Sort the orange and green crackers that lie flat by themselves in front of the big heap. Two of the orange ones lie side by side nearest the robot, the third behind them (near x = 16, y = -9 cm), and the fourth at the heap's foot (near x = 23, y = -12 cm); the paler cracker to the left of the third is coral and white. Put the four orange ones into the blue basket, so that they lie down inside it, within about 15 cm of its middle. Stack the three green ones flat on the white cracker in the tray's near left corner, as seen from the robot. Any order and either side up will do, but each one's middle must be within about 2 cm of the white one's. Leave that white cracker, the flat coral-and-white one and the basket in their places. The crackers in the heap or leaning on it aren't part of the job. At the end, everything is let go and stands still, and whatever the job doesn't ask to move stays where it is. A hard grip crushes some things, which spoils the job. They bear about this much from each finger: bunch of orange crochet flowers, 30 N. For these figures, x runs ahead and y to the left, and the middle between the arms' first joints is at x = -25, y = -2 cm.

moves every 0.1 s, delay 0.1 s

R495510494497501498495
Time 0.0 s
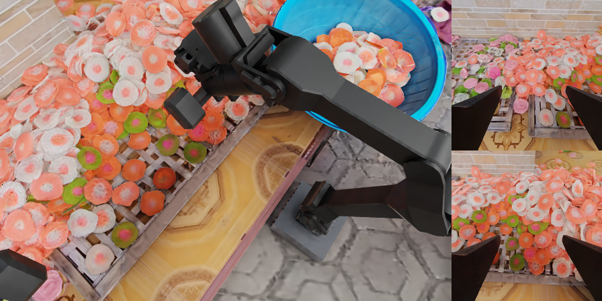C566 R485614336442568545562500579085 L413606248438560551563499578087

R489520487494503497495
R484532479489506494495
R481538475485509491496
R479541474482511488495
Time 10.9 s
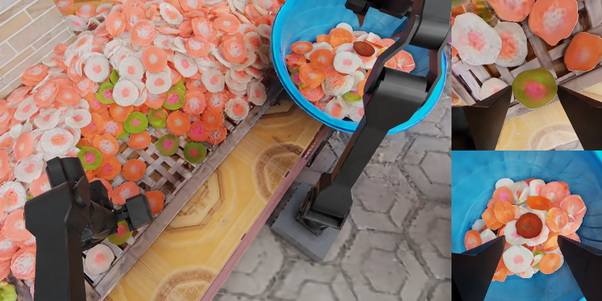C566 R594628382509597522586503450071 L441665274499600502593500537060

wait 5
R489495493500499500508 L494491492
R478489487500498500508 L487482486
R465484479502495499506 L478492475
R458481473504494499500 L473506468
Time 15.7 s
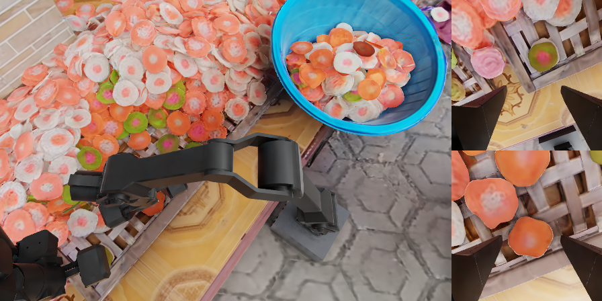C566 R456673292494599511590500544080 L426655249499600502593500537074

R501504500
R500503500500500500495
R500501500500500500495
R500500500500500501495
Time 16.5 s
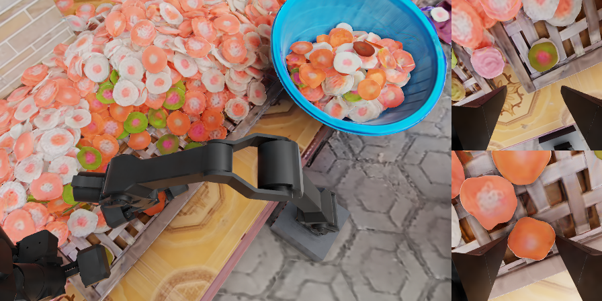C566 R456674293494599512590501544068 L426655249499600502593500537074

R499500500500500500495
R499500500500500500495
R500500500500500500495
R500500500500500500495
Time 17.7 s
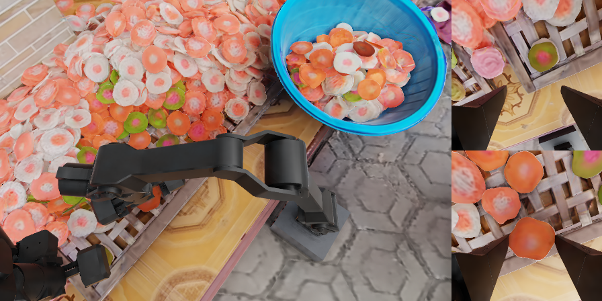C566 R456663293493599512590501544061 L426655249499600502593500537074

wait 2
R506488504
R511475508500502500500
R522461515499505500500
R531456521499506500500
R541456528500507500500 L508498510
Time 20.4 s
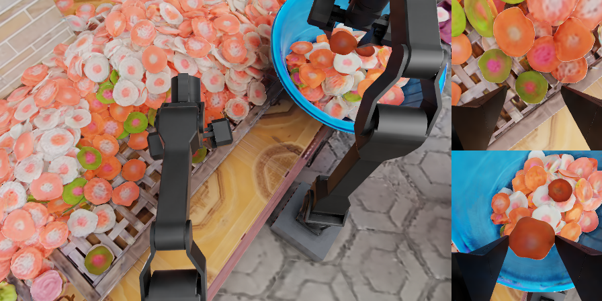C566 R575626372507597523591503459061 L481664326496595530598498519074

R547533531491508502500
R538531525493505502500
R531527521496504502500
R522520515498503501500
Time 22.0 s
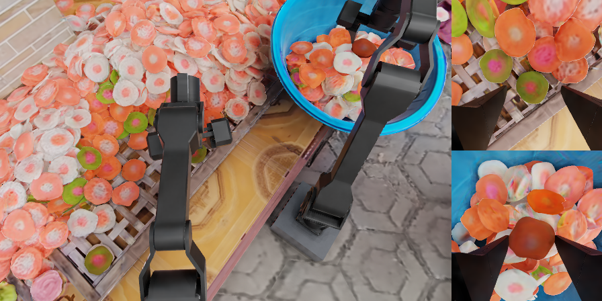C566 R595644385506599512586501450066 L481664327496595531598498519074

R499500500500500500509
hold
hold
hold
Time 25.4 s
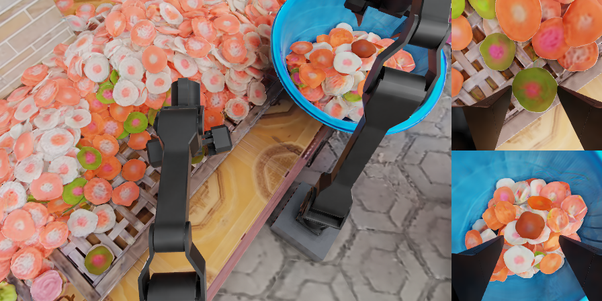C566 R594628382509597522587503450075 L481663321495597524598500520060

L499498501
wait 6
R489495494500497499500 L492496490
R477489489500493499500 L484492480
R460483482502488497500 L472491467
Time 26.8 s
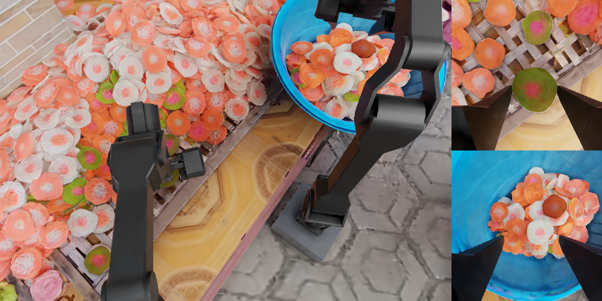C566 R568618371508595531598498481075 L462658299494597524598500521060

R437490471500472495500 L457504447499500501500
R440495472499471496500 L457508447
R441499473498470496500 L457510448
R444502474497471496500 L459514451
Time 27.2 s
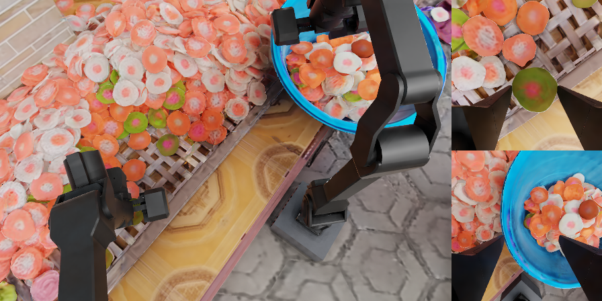C566 R544615360501594533598492520075 L444660278494597523598501521060

R445504474497471497500 L462516454
R447507475497471497500 L470518462
R448509476497470497500 L475518470
R449510476497470498500 L484518480
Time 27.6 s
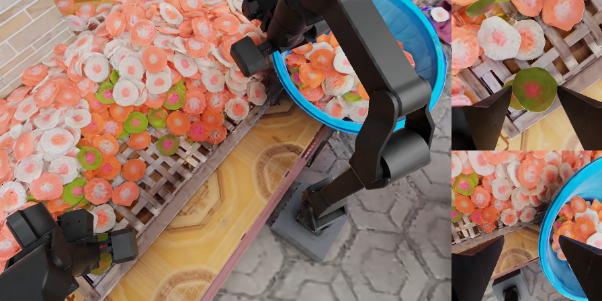C566 R522617351492596528581490558075 L431667262494597524598501521060

R450512476497470498500 L489515487
R450514477497471498500 L496512494
R450515477496471497500 L499508497
R450515477496471497500 L501505499499500500515
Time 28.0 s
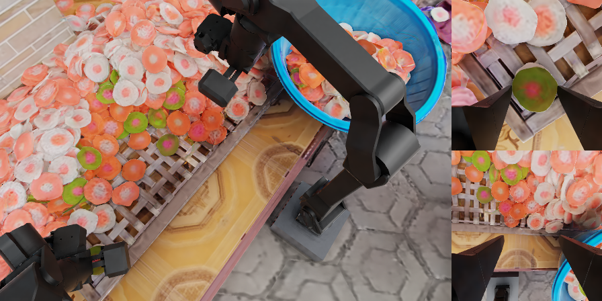C566 R502622342486597518551492586075 L428671259494597524598501521060

R450516476497470497500 L500503500500500500515
R450518476497470497500 L500502500500500500509
R449520476497470497500
R448522476497471497500 L500490496
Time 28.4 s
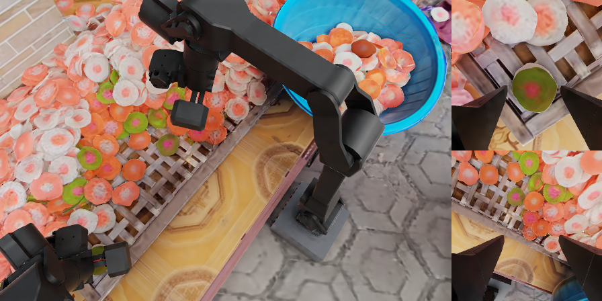C566 R482630332484599507511495599075 L428672259494597524598501520074

R447524476498471497500 L499479494
R445529474498471497500 L496469486
R445533474498471498500 L495466478
R448538475498474498500 L495470477
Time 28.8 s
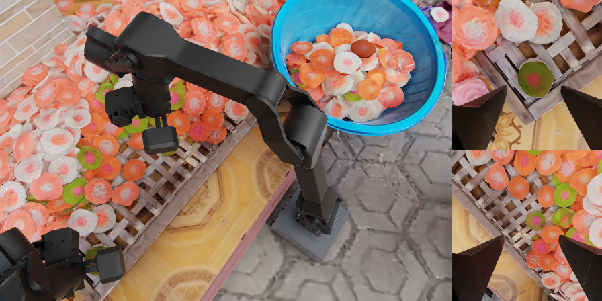C566 R460641323487599497471499596075 L427661254494597524598501521074

R452541477498476498500 L496477480
R462540482499481499500 L498489489
R470536486500485500500 L499496496
R481529491500491501500
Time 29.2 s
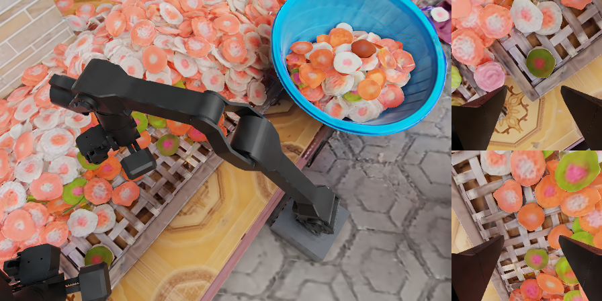C566 R444657316490599492446501584075 L425655249494597524598501520074

R487523495500494501500
R494513497500496500500
R498505499
hold
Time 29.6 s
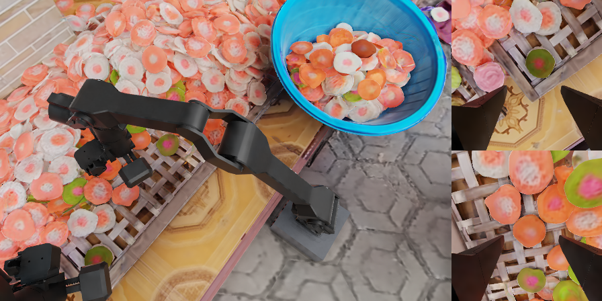C566 R441663314490599491441501581075 L426655249494597524598501520074

hold
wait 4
R501511499
R502521498
R502524499
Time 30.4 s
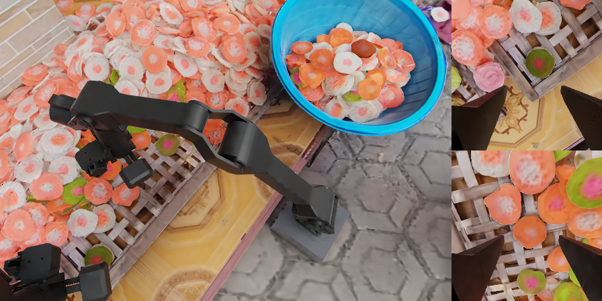C566 R442667314490599491441502581075 L426655249494597524598501520074

R501520500
R500512500
R500508500
R500505500
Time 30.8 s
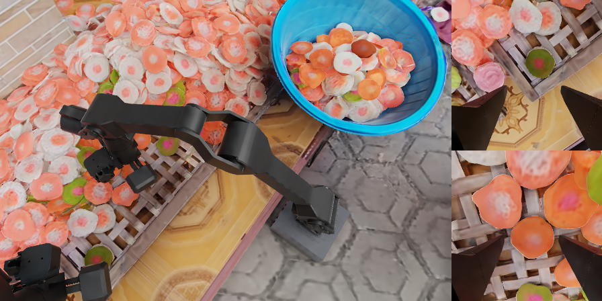C566 R442673313490599491441501581075 L426655249494597524598501520074

R500505500
R501503500500501500495
R501502500500501500495
R501501499500500500495
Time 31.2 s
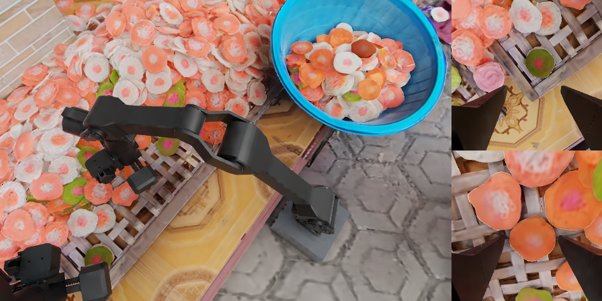C566 R442674314490599491441501581066 L426655249494597524598501520074

R500499500500500500495
R500500500500500500495
R500500500500500500495
R500500500500500500495
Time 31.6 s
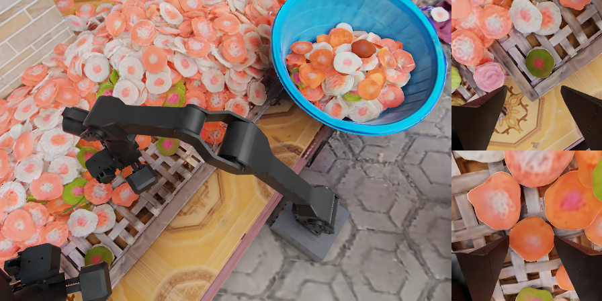C566 R442674313490599491441501581061 L426655249494597524598501520074

R500500500500500500495
R500500500500500500495
R500500500500500500495
R500500500500500500495
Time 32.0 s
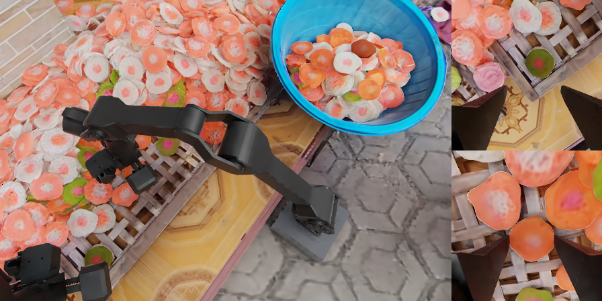C566 R442674313490599491441501581059 L426655249494597524598501520074

R500500500500500500507
R502498500
R505498500
R506497500
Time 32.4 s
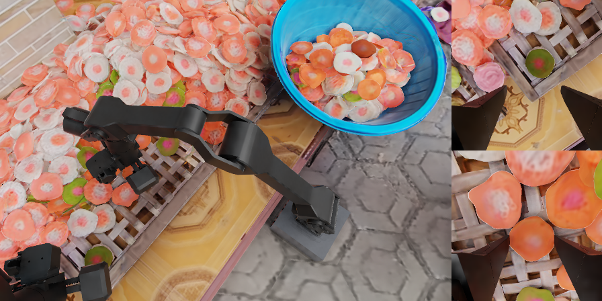C566 R443674313490599491441501581059 L426655249494597524598501520074

R506496500
R505488500
R503479499
R505474499
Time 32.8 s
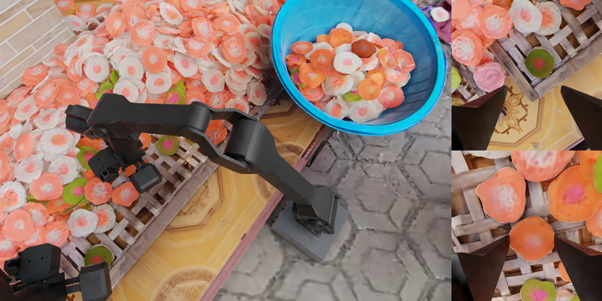C566 R444670313490599492441501581059 L426655249494597524598501520074

R507473499
R505485500
R501494500
hold
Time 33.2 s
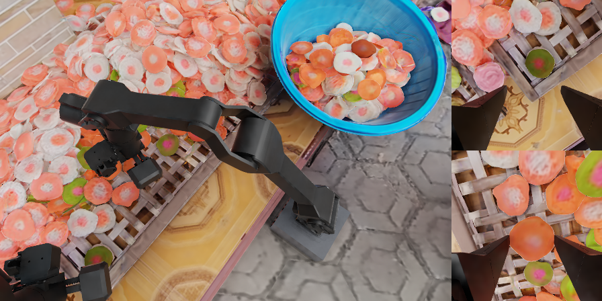C566 R447663313490599492442501581059 L426655249494597524598501520074

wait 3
R506488503499503500500 L505499511
R511477506499506499500 L510496523501500500500
R522464512500511499500 L517495538502500500500
R531459515500515499500 L519495545503500501500
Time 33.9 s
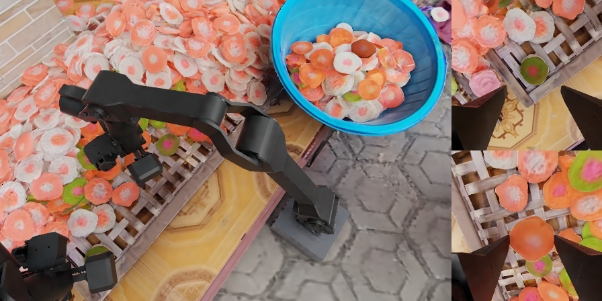C566 R451655315490599491448502585059 L429654257495597525598500520074

R541458520500520501500 L523496553503500501500
R547459523501523502500 L525497557504500501500
R550464525502526503500 L526499559505500500500
R552468526502527503500 L526500560505500500500
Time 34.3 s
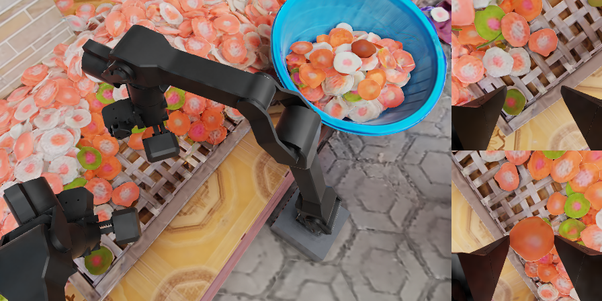C566 R468638324486599497476500597059 L439653279493595530598501520074

R552473525502528504500 L526502560505500500500
R551476525502528504500 L525502560505500501500
R549479524502528504500 L525504559505500501500
R548480525502528504500 L526505559505500501500
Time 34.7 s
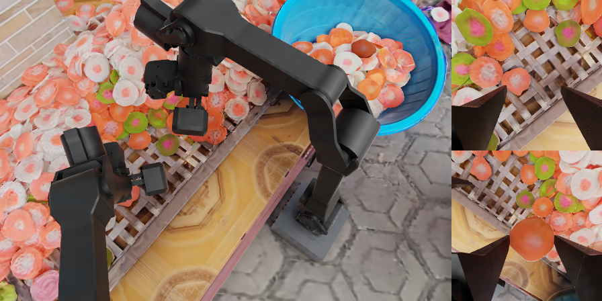C566 R488628334481598507515496599059 L450655303493593537598500520074

R549483524502528503500 L525508555504500500500
R548484524503528503500 L522509553503499500500
R548486523503528502500 L519510544
R548487523503528502500 L516510537
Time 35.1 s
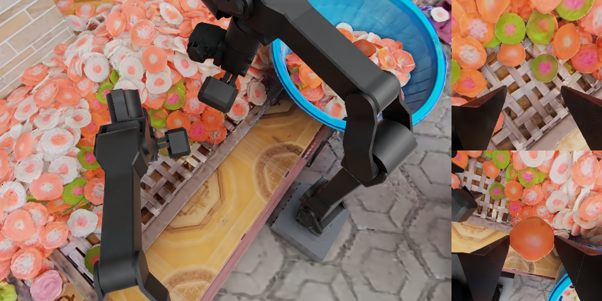C566 R507621344482597518551494586059 L459659324492591540598499520074

R549489523502528502500 L512510526
R549489524502528502500 L507510519
R549491523501529501500 L503507509
R549492523502528501500 L501501503
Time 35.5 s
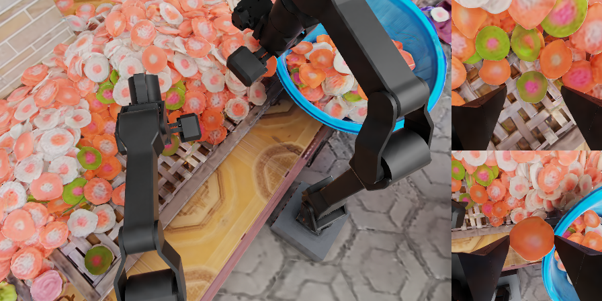C566 R527617353489596527581493559059 L463663332492591540598500520074

R550496525502528502500
R552499525501528502500
R553504526500528502500
R554508526500529502500
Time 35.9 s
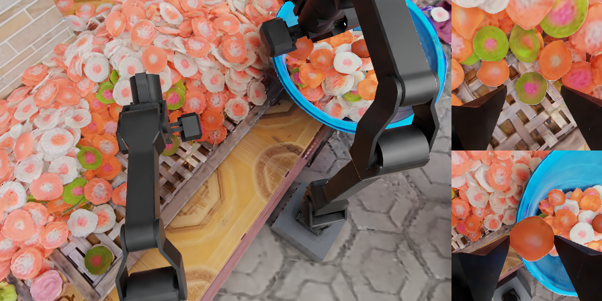C566 R547616363498595530597494523059 L463663332492591540598500520074

R555513526499528503500
R556517527498528504500
R556523527497527504500
R556527527495526504500
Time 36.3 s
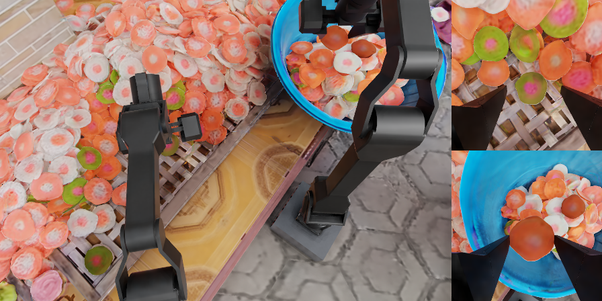C566 R570623373506596527599498484059 L463663332492591540598500520074

R552530525492523505500
R547531522490520505500
R538528518493515504500
R532525515496512503500
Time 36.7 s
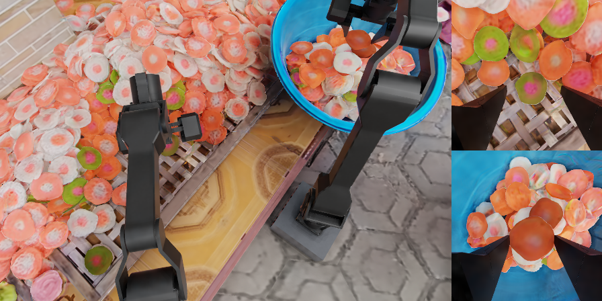C566 R589635382506599514590500457059 L463663332492591540598500520074

R523519511498508502500
R516514508499506501500
R508509503
R502507501
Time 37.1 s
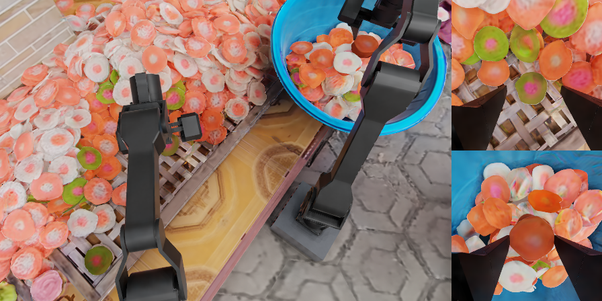C566 R596642385505599512586501450059 L463663332492591540598500520074

R500505500
R500503500
hold
hold
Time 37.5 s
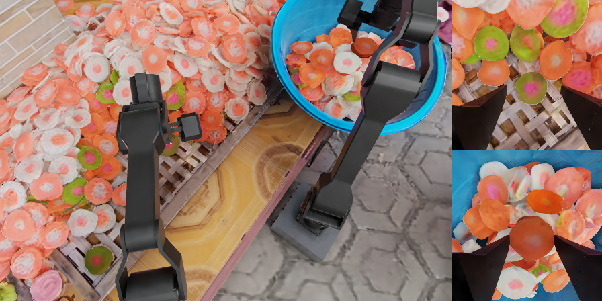C566 R595643385505599511586501450059 L463663332492591540598500520074

hold
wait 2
R500500500500500500515
R500500500500500500515
R500500501501500500510
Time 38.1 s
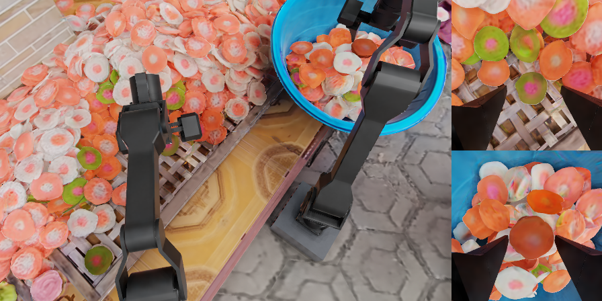C566 R595643385505599511586501450076 L463663332492591540598500520074

hold
hold
hold
hold
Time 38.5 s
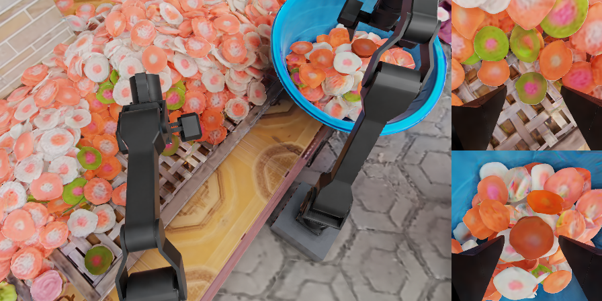C566 R595643385506599512586501450074 L463663332492591540598500520074

L500512499497500500500
L499522499495500499500
R500492499501500499500 L500525499495501499500
R500483499502500499500 L500522499
R498474497505500498500 L500514499
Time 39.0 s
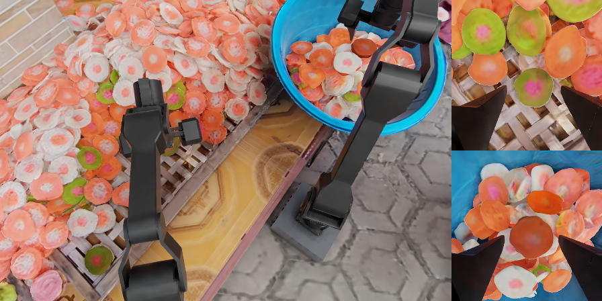C566 R595640385506599513586502450074 L463671332492593535598500521074

R497469495507499498500 L501510499
R497473492505500498500 L501505500
R496477492504500498500 L501504500
R499488494 L500502500500500500495
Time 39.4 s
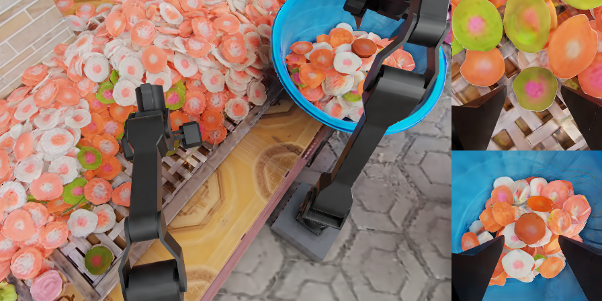C566 R594629383509597521587503450074 L463674331492593535598500520074

R500497498 L500501500500500500495
L500501500500500500495
L499501500500500500495
L500500500500500500495
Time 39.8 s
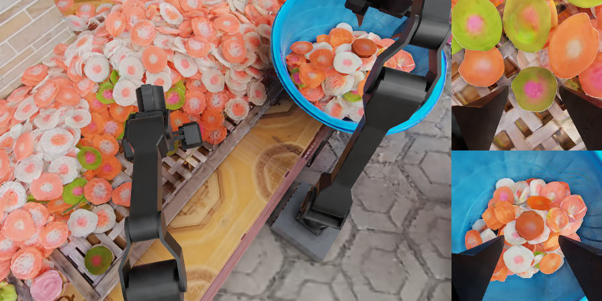C566 R594628382509597522587503450074 L463674332493593535598500520060

L500500500500500500495
L500501500500500500495
L500500500500500500495
L500500500500500500495
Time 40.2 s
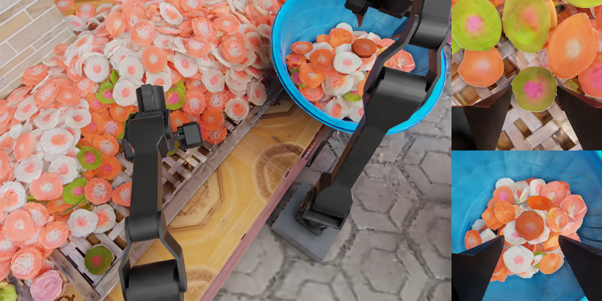C566 R594628382509597521587503450074 L463674332493593535598500520059

L500500500500500500495
L500500500500500500495
L498499498500500500507
L497498496
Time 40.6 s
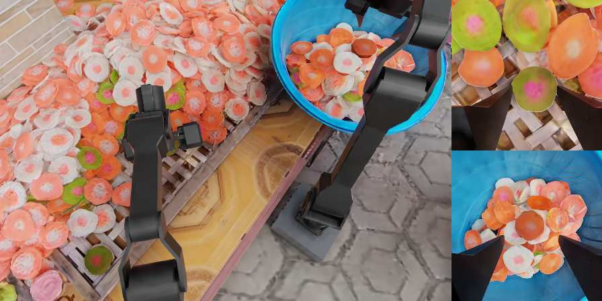C566 R594628382509597521587503450074 L463674331493593535598500520059

L497497495
L496497495
L497487497
L498479498
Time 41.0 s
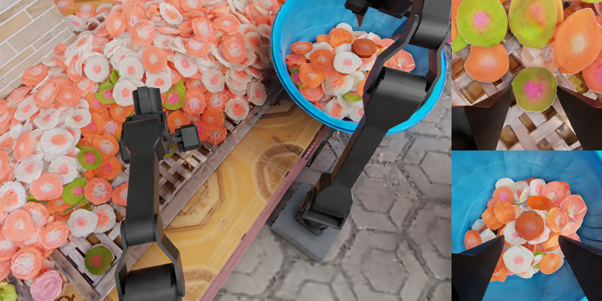C566 R594628382509597521587503450074 L461673329492594535598500520059

L497473497
L495473494
L497484496
L498493499
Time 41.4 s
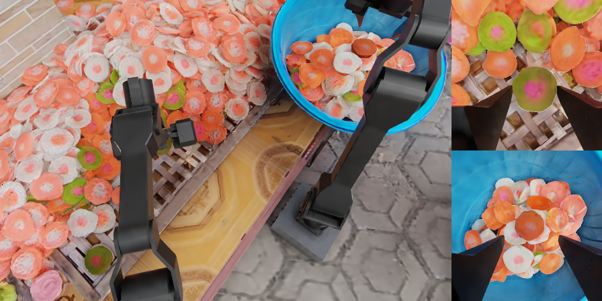C566 R594628382509597521587503450074 L459663328492593535598500521059

hold
hold
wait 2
R487494496500498500500 L496495490
R475488492501497500500 L490491478
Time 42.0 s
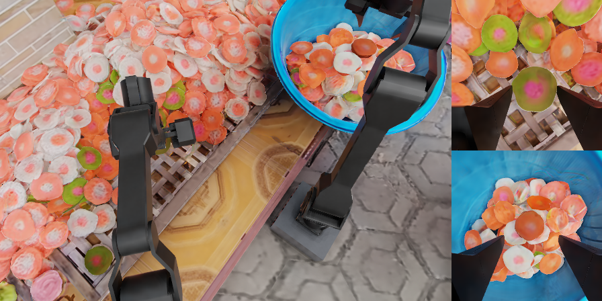C566 R593628382509597521587503451074 L460663327493593535598500520059

R458482487504495499500 L483489464
R449480484506493498500 L479490455
R440480482506491499500 L476494446
R436481480505490500500 L474496442500500501500
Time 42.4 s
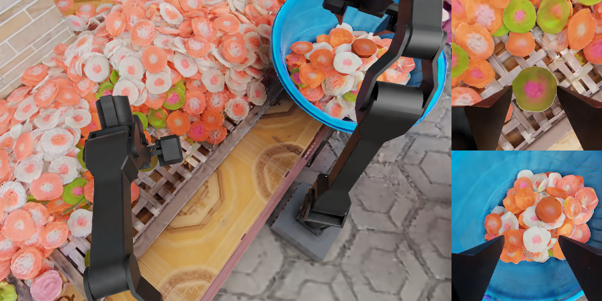C566 R573620376509595529591504460074 L451658310493593535598500520059

R433486478503489500500 L473500440
R433490478502487501500 L473503440
R433495478500487501500 L473507440499500501500
R433499478499486501500 L474510441
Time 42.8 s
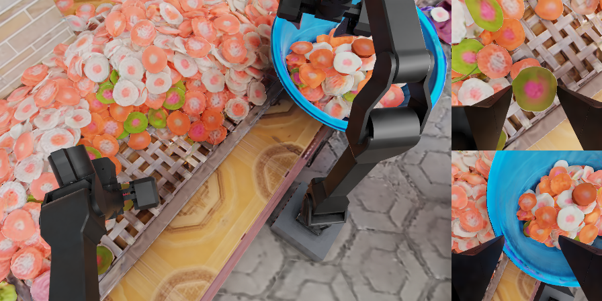C566 R546615368502595533597506477074 L440658285492593535598501521059

R432504478498486501500 L476513445
R433507477498485502500 L478516449
R433511478498485501500 L482517459
R433514478497485500500 L485518467
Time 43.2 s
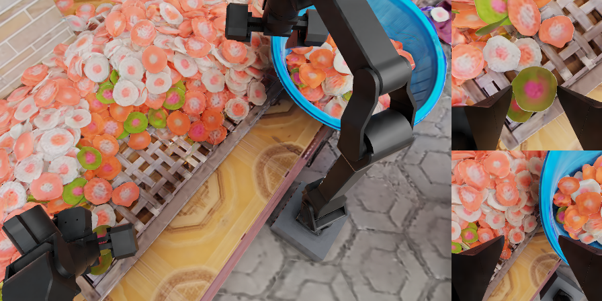C566 R519618359495595530600506497074 L431664265492593535598501520059

R434517478496485499500 L490516479
R434518479496485499500 L494515486
R435520480497485498500 L498511494
R436522479497485498500 L500508498
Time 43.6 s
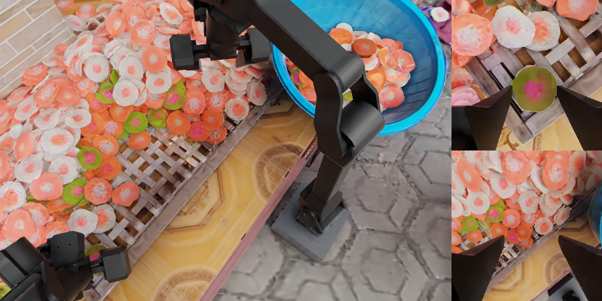C566 R493625351491597523598505518074 L428670259492593535598501521059

R437526479497486498500 L500504500500500500515
R438528480497487497500 L500502500500500500515
R439532481498488497500 L500500500500500500509
R441535481499488498500
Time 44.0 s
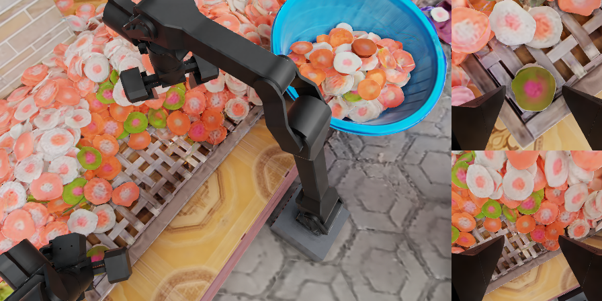C566 R468637343491598518593502536074 L428671259492593535598501520071

R446539483500489499500 L499490497
R450541485500490500500 L498480494
R461540488500493500500 L497472486
R470538490500495500500 L496468480
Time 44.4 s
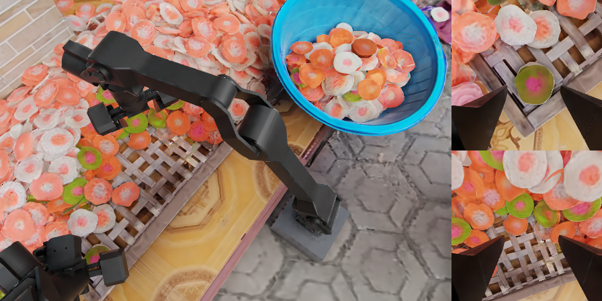C566 R448653336490598516588501548074 L427664256492593535598501520072

R481530494500496501500 L496473479
R487524496500497500500 L496477481
R495512499 L498488489
R498504499 L499495497
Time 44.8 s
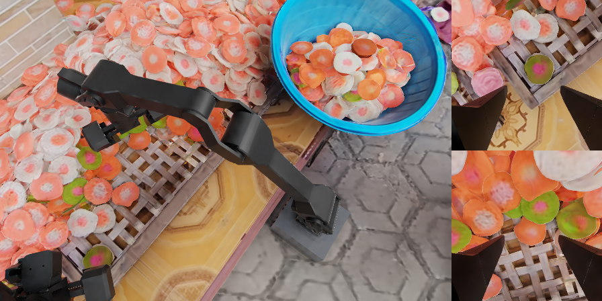C566 R443663335489598516586501552074 L425655249492593535598501520072

hold
hold
hold
hold
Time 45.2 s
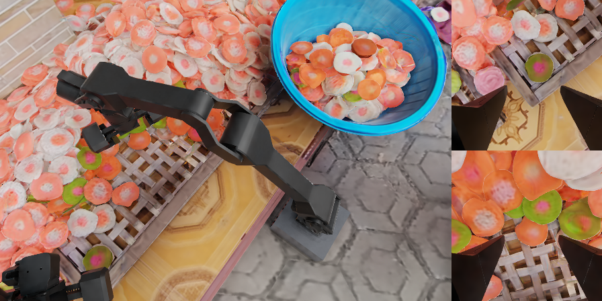C566 R443663335489598516586501552074 L426655249492593535598501520072

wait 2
R501511500
R502521500
R502525500
R501521501
R500513500
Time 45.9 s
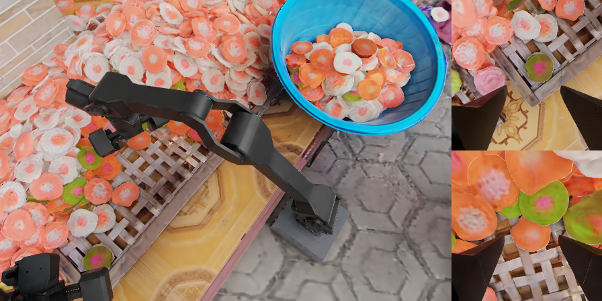C566 R443671335489598516586501551074 L426655249492593535598501520072

R500509499
R501505500
R500504500
R501503500500500500495
